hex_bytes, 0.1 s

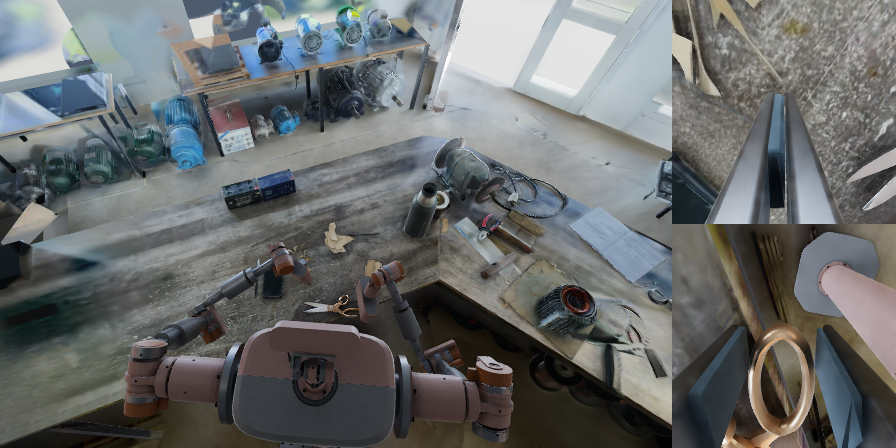R 110 1372 475, -13 99 -2, 12 -1 -99, 32. L -118 1342 592, 20 98 6, 82 -13 -55, 0. Camera 1388, 1 84 54, 100 -1 0

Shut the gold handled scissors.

800800800800800800FFF8C59B585A7A4885979FFF
